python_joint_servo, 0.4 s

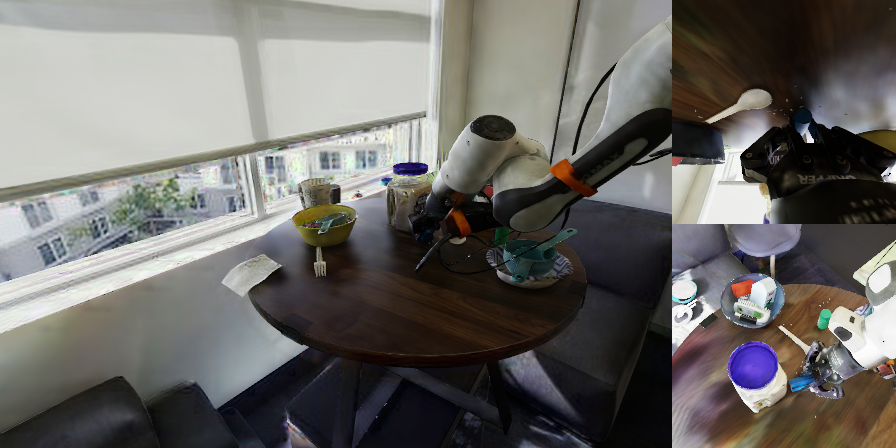R joints -1 16 -3 -116 -45 161 62, 713 -48 18, 53 -26 -81, 44 90 0, 29. Camera 295 642 374, 68 -63 -37, -70 -71 -7
arm.servo_j([-0.013, 0.284, -0.056, -2.033, -0.780, 2.818, 1.089])
arm.gripper.move(0.029)

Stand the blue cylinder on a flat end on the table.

arm.servo_j([-0.025, 0.273, -0.036, -2.027, -0.725, 2.787, 1.049])
arm.gripper.move(0.000)
